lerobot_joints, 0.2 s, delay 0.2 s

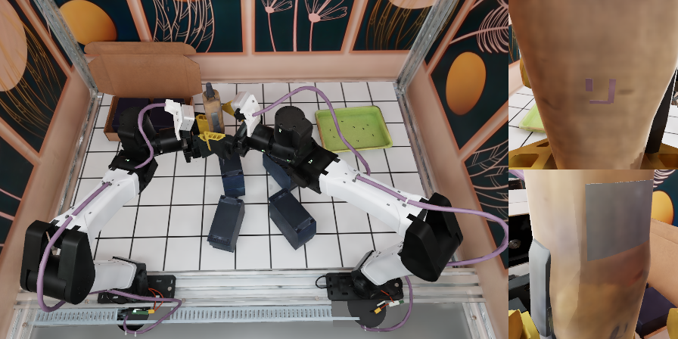R joints 47 82 65 16 -18 0, 295 69 347, 45 89 -3, 89 -45 -2, 78. L joints -15 75 48 28 63 -3, 296 69 309, 20 -98 0, -98 -20 4, 36. Camera -166 -7 939, 49 -1 -87, -2 -100 0
{"right_j1.pos": 47.3, "right_j2.pos": 82.3, "right_j3.pos": 64.8, "right_j4.pos": 16.2, "right_j5.pos": -18.0, "right_j6.pos": 0.2, "right_grip.pos": 84, "left_j1.pos": -15.4, "left_j2.pos": 75.3, "left_j3.pos": 47.6, "left_j4.pos": 28.3, "left_j5.pos": 62.8, "left_j6.pos": -3.4, "left_grip.pos": 39}

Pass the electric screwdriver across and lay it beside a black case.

{"right_j1.pos": 48.0, "right_j2.pos": 83.1, "right_j3.pos": 66.2, "right_j4.pos": 15.9, "right_j5.pos": -16.7, "right_j6.pos": 0.0, "right_grip.pos": 39, "left_j1.pos": -15.7, "left_j2.pos": 75.3, "left_j3.pos": 47.6, "left_j4.pos": 28.3, "left_j5.pos": 62.7, "left_j6.pos": -3.4, "left_grip.pos": 0}
